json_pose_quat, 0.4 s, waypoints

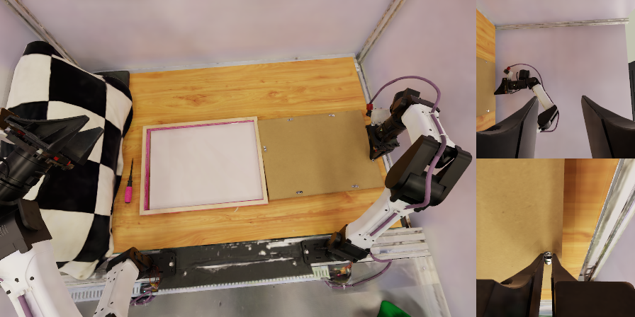R 301 -505 29, -5 -1 -100, 1 -100 1, 7. L 281 258 442, 81 -58 -2, 1 -3 100, 44. Camera 59 -8 844, 32 -2 -95, -8 -100 -1
{"right": {"position": [0.301, -0.505, 0.029], "rotation": [0.006, 1.000, 0.005, -0.024], "gripper": 0.007}, "left": {"position": [0.281, 0.258, 0.442], "rotation": [0.617, 0.641, 0.319, 0.326], "gripper": 0.044}}

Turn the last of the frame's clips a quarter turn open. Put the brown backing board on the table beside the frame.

{"right": {"position": [0.313, -0.528, 0.025], "rotation": [0.004, 1.000, 0.018, -0.007], "gripper": 0.000}, "left": {"gripper": 0.045}}
